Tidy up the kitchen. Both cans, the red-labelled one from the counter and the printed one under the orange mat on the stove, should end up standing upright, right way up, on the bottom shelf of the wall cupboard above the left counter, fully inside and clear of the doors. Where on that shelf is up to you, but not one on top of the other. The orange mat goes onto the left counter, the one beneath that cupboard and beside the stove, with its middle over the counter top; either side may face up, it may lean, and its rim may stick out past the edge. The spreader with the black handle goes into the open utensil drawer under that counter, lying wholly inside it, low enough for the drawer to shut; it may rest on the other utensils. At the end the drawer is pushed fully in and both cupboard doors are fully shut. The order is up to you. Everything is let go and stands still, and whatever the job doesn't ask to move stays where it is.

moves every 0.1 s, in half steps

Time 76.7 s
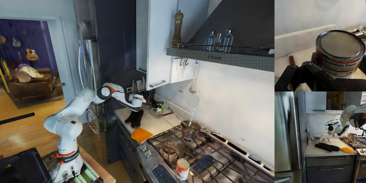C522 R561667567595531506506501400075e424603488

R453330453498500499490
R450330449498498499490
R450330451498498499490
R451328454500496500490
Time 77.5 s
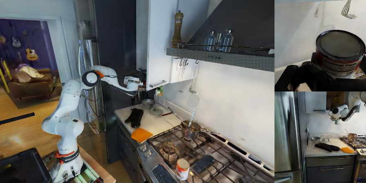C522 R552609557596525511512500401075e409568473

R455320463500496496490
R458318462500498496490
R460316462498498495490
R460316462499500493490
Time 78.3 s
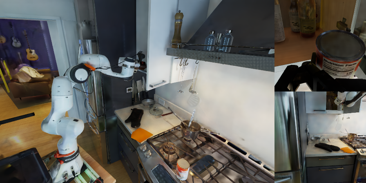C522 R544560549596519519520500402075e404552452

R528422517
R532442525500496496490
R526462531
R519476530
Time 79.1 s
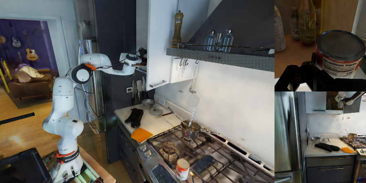C522 R547553549596519521521499402075e406553453

R508482521
R506484516
R505486509
R501492503
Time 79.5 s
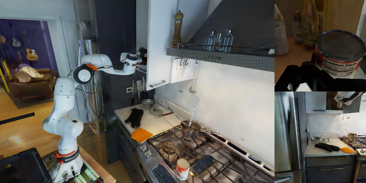C522 R548552552596518521521499402075e408554456

R501496498
R499500497
R497502497
R497502497
R497502497
R518504508500494500490
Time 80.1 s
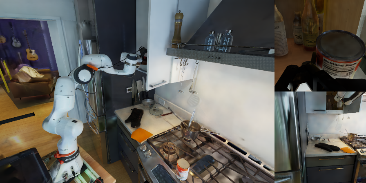C522 R548551552596517521522499402075e409555456

R540504518500490500490
R570506529500482500490
R594504540501480498490
R600506547499478497490
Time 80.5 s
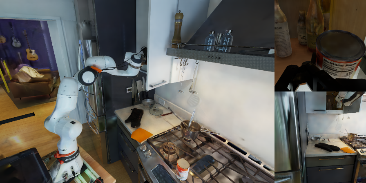C522 R556552555593519530531501405075e415559458

R596508550500480496490
R586510552500480496490
R578510555500480496490
R564510548502484496490
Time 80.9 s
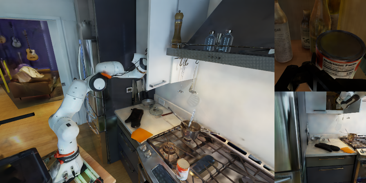C522 R568554560590520540540500409075e429570461

R552512541502488495490
R536518532502494496490
R523522528
R511518525
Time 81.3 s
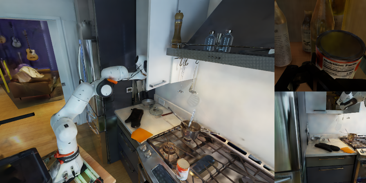C522 R574556562589518543544499410075e437578463

R504514521
R500508515
R500508511
R499508508
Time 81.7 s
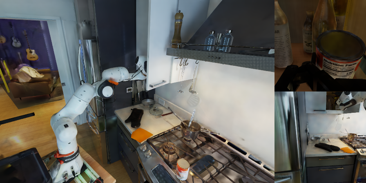C522 R575556563589516543544499410075e438581464

R499512508
R499512508499500502514
R499512506499500502514
R498508504499500502514
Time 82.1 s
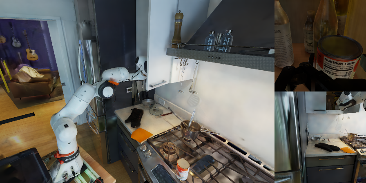C522 R575556564588516544544500410081e438581464

R499508502499500502507
R502518501
R502522501
R502520501
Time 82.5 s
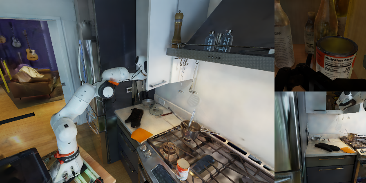C522 R575555564588516544545500410088e438582464

R500516500
R498510499
R498504499
hold
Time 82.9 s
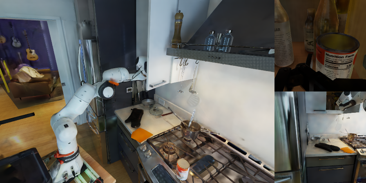C522 R575557565588517544544500410088e438582464

hold
hold
hold
hold
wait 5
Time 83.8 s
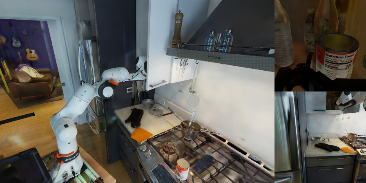C522 R575557565588517544544500410088e438581464

hold
hold
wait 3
R483498490500504500500
R462496481500508500500
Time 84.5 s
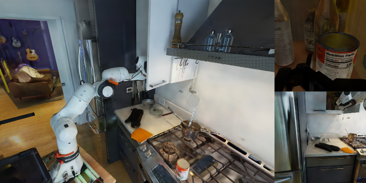C522 R574557564588518543544499410088e436580464

R443492470500512500500
R428486461504514500500
R415490455505516502500
R406496451505518502500
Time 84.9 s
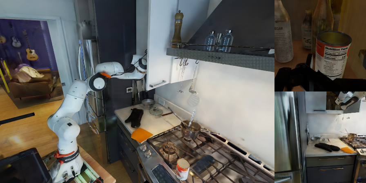C522 R565554561592517535536497407088e425568463

R389508455505520502500
R377518456505524504500
R376548464506526507500
R379572472506526507500
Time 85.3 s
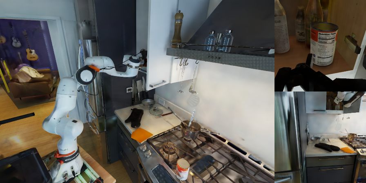C522 R550557554596517522523497403088e409557460

R398614483506524507500
R415642488506524507500
R431660493505522504500
R441660495505522502500
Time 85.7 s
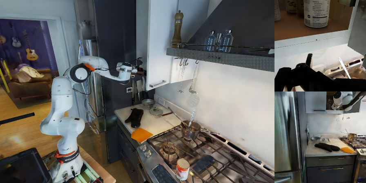C522 R537582551597524509509498400088e400554458

R447654492504522500500
R455646489505524498500
R465640476505526494500
R474636464506526492500e491526544
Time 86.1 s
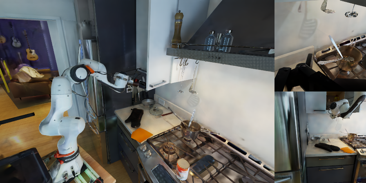C522 R530607546596529496497497400088e396555461

R486630443507528490500e497526540
R498626427507528490500
R512614405507528490500
R526606389508528488500
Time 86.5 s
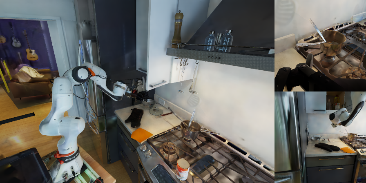C522 R525635529593530478479495402088e395558466

R536596376508528488500
R543588370508528486500
R551576365508528486500
R559568362507526485500
